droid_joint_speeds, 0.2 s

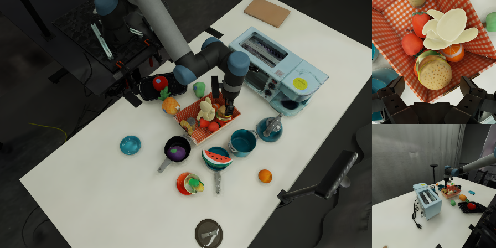R joints -189 -49 79 -120 -90 128, 728 19 154, -1 0 -100, -68 73 1, 82. Camera 963 -518 1066, -30 34 -89, 75 67 0

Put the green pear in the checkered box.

[0.00, 0.00, 0.01, -0.01, 0.00, 0.00, 0.04]
